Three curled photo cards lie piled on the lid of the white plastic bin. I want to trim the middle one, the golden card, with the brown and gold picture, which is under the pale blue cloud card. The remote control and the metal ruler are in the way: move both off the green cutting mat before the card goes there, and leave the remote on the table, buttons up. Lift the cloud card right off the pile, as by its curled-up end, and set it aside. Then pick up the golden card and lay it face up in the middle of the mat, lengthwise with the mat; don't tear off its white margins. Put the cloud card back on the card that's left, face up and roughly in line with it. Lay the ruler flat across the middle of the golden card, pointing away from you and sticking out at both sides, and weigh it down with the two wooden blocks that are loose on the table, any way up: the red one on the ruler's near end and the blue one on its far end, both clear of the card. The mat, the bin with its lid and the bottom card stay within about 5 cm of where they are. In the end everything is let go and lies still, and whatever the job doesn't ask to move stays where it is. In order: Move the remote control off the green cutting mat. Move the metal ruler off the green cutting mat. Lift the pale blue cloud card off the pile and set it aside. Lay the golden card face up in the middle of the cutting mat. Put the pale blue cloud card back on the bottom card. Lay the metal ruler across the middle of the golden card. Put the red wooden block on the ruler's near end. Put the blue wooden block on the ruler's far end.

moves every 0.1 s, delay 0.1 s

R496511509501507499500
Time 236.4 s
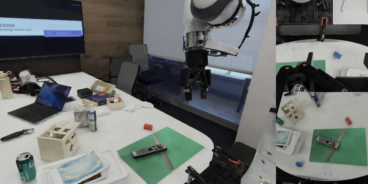C520 R554556382505595469423485438087e633459322

R491522517502514498500
R487532525503520497500
R485538529502523497500
R484540530502525496500
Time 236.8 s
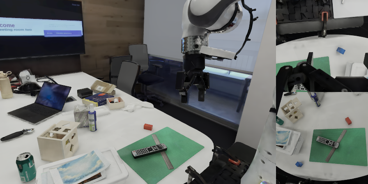C520 R552563387503596472415488449087e628457325

R483540531502526496500
R483540531502526496500
R483539531502526497500
R482539531502526497500
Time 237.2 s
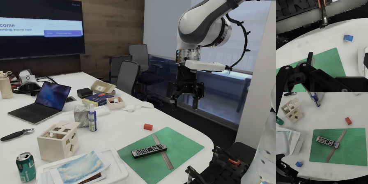C520 R548573395500597474406492468087e619452332

R482538531502526497500
R481538532502526496500
R480537533502526496500
R479537534502526497500
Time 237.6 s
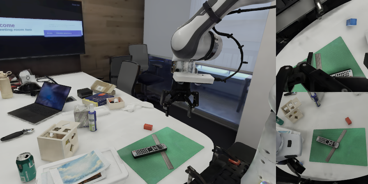C520 R544585404497598478400496495087e608450344

R479538534502526497500
R479539534502525497500
R479539534502525497500
R479539535502526497500
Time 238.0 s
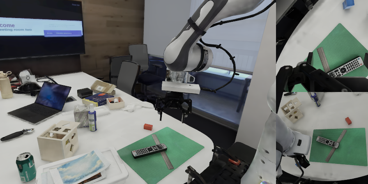C520 R539596412496598482402499518087e597451356

R479540535502526497500
R480540536502526497500
R481540536503525497500
R482541537503525496500
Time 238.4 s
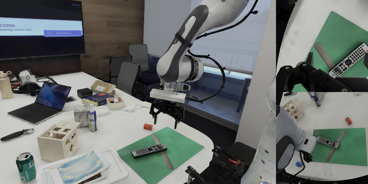C520 R535605419494599485408500540087e589454368

R483541537503524496500
R482541537503524496500
R481541537504524496500
R480541536504524496500
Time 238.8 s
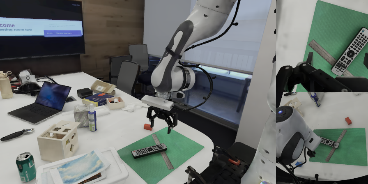C520 R530617429495599490422502563087e578461380

R480541536504524496500
R481541536505524496500
R482539535505523496500
R485530528504518497500
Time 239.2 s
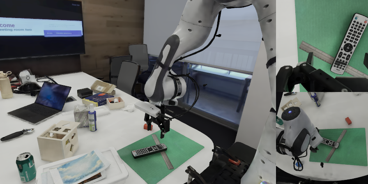C520 R526627436496600493437503577087e570469387

R486526525503515498500
R487521523503514499500
R489518522503513499500
R490516519503512499500
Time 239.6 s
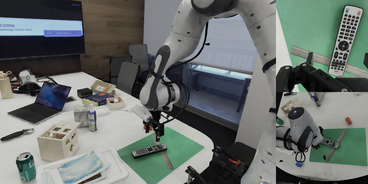C520 R523635442499600496450503586087e562477391

R490514516503510499500
R491511514502509500500
R492510513502508500500
R493509513502508500500
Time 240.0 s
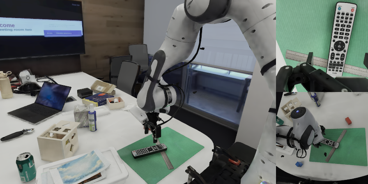C520 R522638445499600497456503590087e559480392

R493508512502508500500
R493508511502507500500
R494506509502506500500
R495504507502504500500
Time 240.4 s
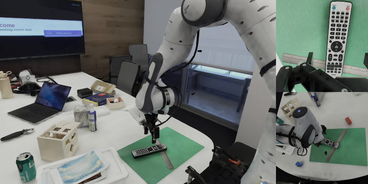C520 R521641447500600498460502592087e558482393

R496502506502503500500
R496500506502503500500
R496500506502503500500
R496500505501503501500
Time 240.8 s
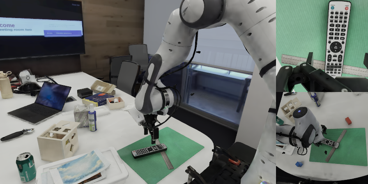C520 R521641448500600498462502592087e557483393

R497500504
R498500503
hold
hold
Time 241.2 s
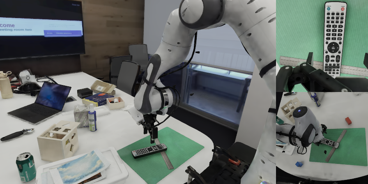C520 R520641449500600499464501593087e556484393

hold
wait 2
R500515500
R500530500
R500530500
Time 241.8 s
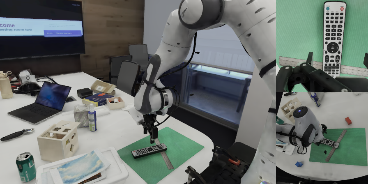C520 R520643449500600499464501593087e555486393

R499535500
R498536500
R497533501
R496531502
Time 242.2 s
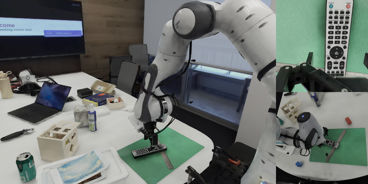C520 R521653448501600500465501594087e552493396

R496525502
R496520502
R496514502
R496510501
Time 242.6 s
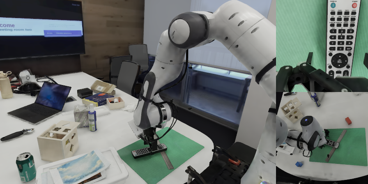C520 R521660448501600500465501594087e550498398

R497506501
R497504500
R497502500499499502460
R497501499499499502460
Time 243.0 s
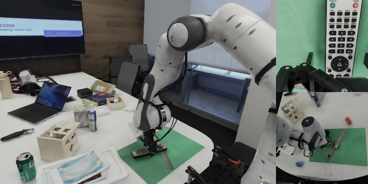C520 R520662449501600500465500594087e550500399

R497500499499499501460
R498500499499499501460
R498500499499499501460
R500500499499499501460
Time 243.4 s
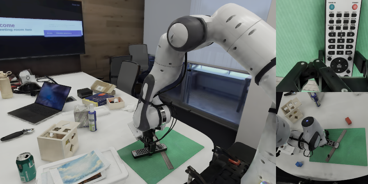C520 R520662449500600500465500594053e550500399

R500500500499499501460
R501500500500499500460
R501500500500499500460
hold
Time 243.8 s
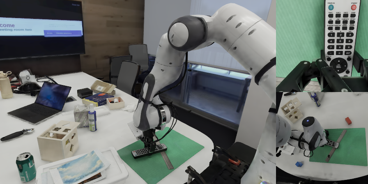C520 R520662449500600499465500594050e550500400

hold
hold
hold
R497478503500499500490
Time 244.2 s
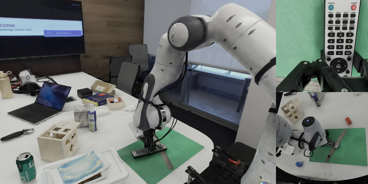C520 R520662449500600499464500593050e551500400

R493456507500498500490
R484452517500495500490
R477454523499492499490
R479465521498492498490
